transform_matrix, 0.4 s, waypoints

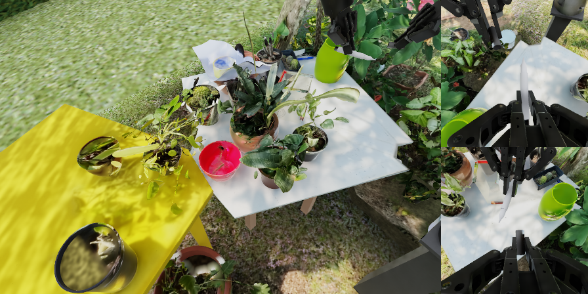R 440 103 249, 41 28 -87, 56 -83 0, 15. L 530 186 225, -48 -14 -86, -28 96 0, 14. Camera 153 822 659, 56 -25 -79, -54 -84 -11
right matrix: 0.722 0.560 0.407 0.440 0.486 -0.829 0.278 0.103 0.493 -0.003 -0.870 0.249; gripper: 0.015
left matrix: -0.828 -0.280 -0.485 0.530 -0.243 0.960 -0.140 0.186 0.505 0.002 -0.863 0.225; gripper: 0.014

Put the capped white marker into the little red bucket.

right matrix: 0.746 0.516 0.422 0.439 0.448 -0.857 0.256 0.109 0.493 -0.002 -0.870 0.253; gripper: 0.000
left matrix: -0.816 -0.328 -0.476 0.537 -0.283 0.945 -0.164 0.182 0.503 0.001 -0.864 0.237; gripper: 0.000
